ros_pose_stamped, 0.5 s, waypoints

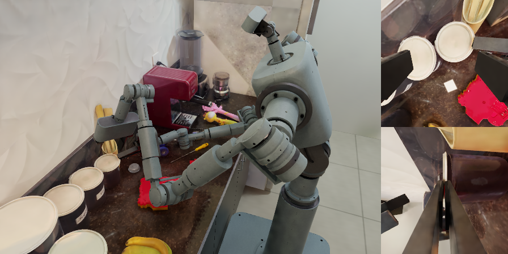R 623 186 114, 61 79 -7, -4 -6 -100, 2. L 611 266 217, 42 0 -91, -45 -87 -21, 88. Camera -27 995 948, 31 -77 -56, -93 -37 0
right_pose: {position: {x: 0.6230, y: 0.1859, z: 0.1140}, orientation: {x: -0.693, y: 0.236, z: -0.224, w: 0.643}}
right_gripper: {position: 0.0017}
left_pose: {position: {x: 0.6105, y: 0.2656, z: 0.2171}, orientation: {x: -0.943, y: 0.253, z: -0.208, w: 0.054}}
left_gripper: {position: 0.0880}

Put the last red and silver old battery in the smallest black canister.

right_pose: {position: {x: 0.6259, y: 0.1868, z: 0.1137}, orientation: {x: -0.693, y: 0.235, z: -0.224, w: 0.643}}
right_gripper: {position: 0.0000}
left_pose: {position: {x: 0.6105, y: 0.2656, z: 0.2170}, orientation: {x: -0.945, y: 0.248, z: -0.206, w: 0.055}}
left_gripper: {position: 0.0872}
